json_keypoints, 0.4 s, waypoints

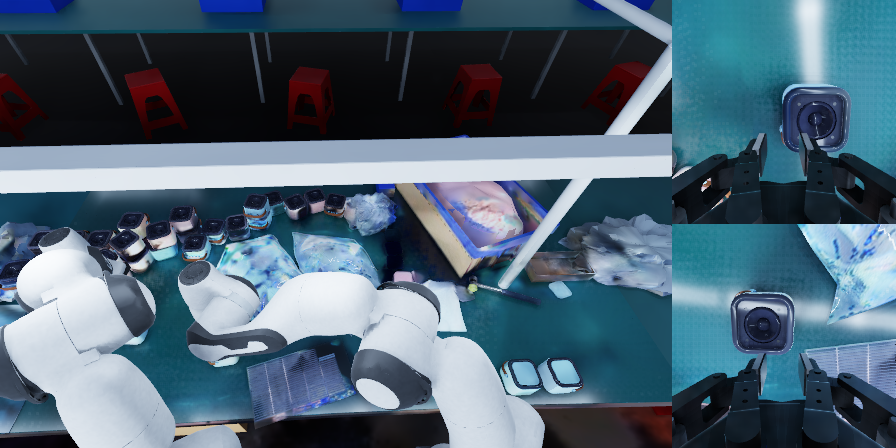R 341 304 161, -3 4 -100, 12 -99 -4, 30. L 482 660 139, 0 -1 -100, -100 8 0, 30. Camera -61 11 1114, 65 -4 -76, -5 -100 1
{"right": {"points": [344.4, 299.5, 280.8, 337.6, 328.9, 162.0, 343.6, 279.3, 159.9]}, "left": {"points": [482.1, 660.6, 259.5, 457.1, 661.7, 139.5, 506.8, 657.5, 139.5]}}

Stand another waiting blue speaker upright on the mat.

{"right": {"points": [361.3, 300.4, 271.3, 359.0, 325.5, 151.3, 364.1, 275.3, 151.3]}, "left": {"points": [482.1, 660.7, 259.5, 457.1, 661.7, 139.5, 506.9, 657.5, 139.5]}}
